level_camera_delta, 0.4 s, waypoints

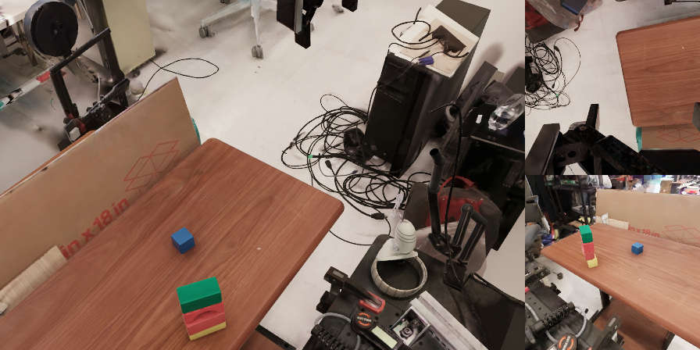R 83 328 569, 9 98 16, -71 17 -68, 83. Camera 741, 0 73 68, 100 0 0

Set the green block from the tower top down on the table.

R408593386491442500500
